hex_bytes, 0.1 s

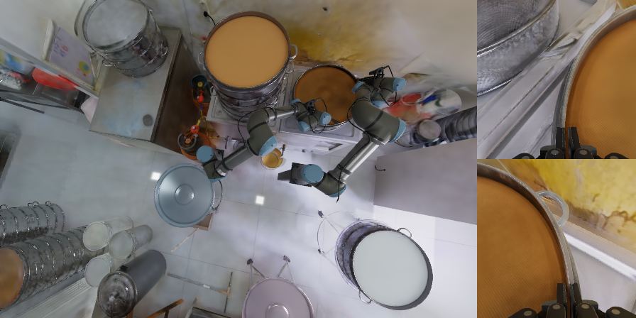R 833 1215 798, -30 71 64, 91 1 42, 7. L 368 1213 585, -31 71 64, 91 1 43, 6. Camera 1308, -9 99 14, 100 10 0

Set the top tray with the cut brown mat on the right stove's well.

7E5803813800800800FF07D8801818800800800FF7
